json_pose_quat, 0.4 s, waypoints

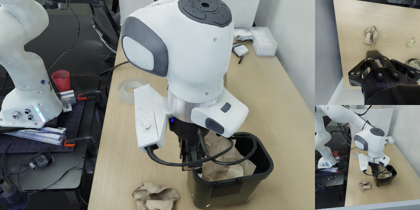R 424 -449 180, -1 1 -100, 6 100 1, 27. Camera 311 -756 656, 12 71 -69, 99 -16 0
{"arm": {"position": [0.424, -0.449, 0.180], "rotation": [0.004, -0.031, -1.000, -0.004], "gripper": 0.027}}

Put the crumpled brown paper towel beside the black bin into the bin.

{"arm": {"position": [0.360, -0.448, 0.105], "rotation": [0.002, -0.169, -0.986, 0.000]}}
